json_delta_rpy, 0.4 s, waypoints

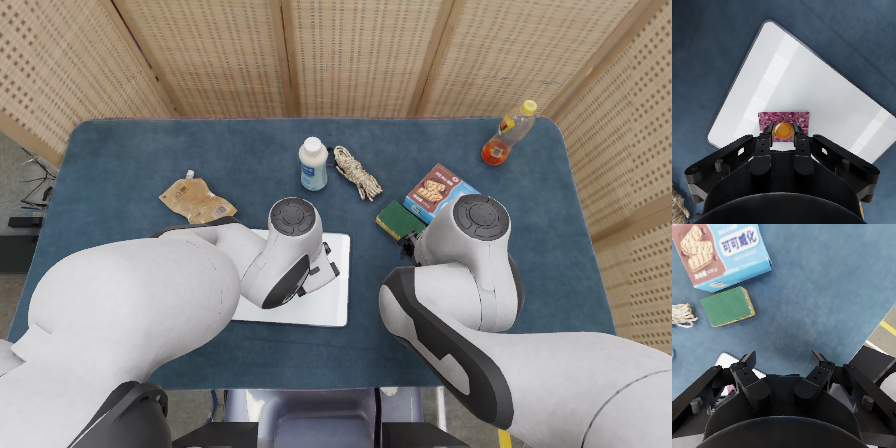R 403 -201 135, 0 0 -100, -86 -52 -1, 85. L 437 41 32, -1 0 -100, -50 86 1, 27. Camera 230 -12 877, 36 -2 -93, 0 -100 3

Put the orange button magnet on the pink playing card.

{"right": {"position": {"x": -0.8, "y": -0.2, "z": 0.3}, "rotation": {"roll": -0.1, "pitch": -0.1, "yaw": -0.1}}, "left": {"position": {"x": -4.0, "y": -2.0, "z": -4.0}, "rotation": {"roll": 0.0, "pitch": 0.0, "yaw": 0.7}, "grip": 0.61}}
